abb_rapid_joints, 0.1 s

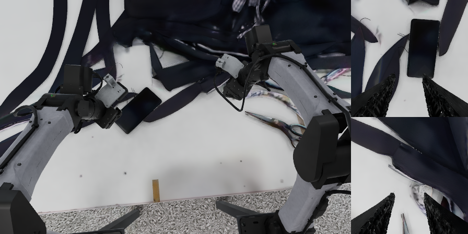R joints 4 123 98 -57 -15 -48, 440 -206 62, 11 26 -96, 79 -61 -7, 57. L joints -8 106 72 -38 11 36, 395 185 70, 27 -24 -93, -72 -69 -3, 56. Camera 146 9 750, 29 -3 -96, -9 -100 1
T_ROB_R: MoveAbsJ [3.5,123.3,97.5,-56.7,-14.6,-47.6], vmax, fine, tool0;
T_ROB_R: g_MoveTo 57.2;
T_ROB_L: MoveAbsJ [-8.0,105.8,72.5,-38.5,11.2,35.9], vmax, fine, tool0;
T_ROB_L: g_MoveTo 56.5;

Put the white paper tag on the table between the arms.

T_ROB_R: MoveAbsJ [2.5,124.0,97.4,-59.7,-16.8,-48.9], vmax, fine, tool0;
T_ROB_R: g_MoveTo 57.8;
T_ROB_L: MoveAbsJ [-9.4,106.9,73.2,-39.9,12.4,33.9], vmax, fine, tool0;
T_ROB_L: g_MoveTo 57.0;
